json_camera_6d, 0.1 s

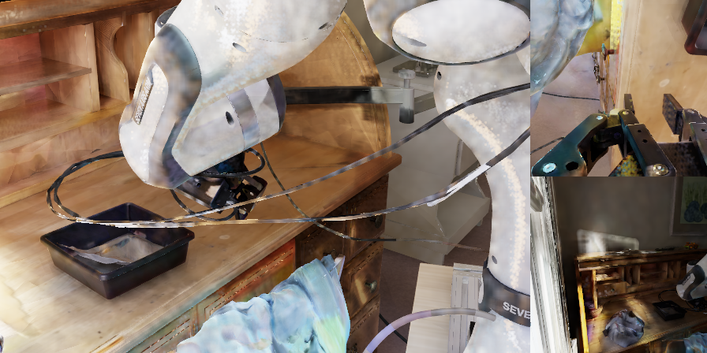R -50 49 975, 12 67 74, -82 -35 45, 34. Camera 715, 0 -91 -40
{"arm": {"position": [-0.050, 0.049, 0.975], "rotation": [-0.554, 0.659, -0.508, -0.824, -0.350, 0.445], "gripper": 0.034}}

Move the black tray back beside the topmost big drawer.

{"arm": {"position": [-0.065, 0.052, 0.962], "rotation": [-0.585, 0.654, -0.480, -0.796, -0.349, 0.495], "gripper": 0.034}}
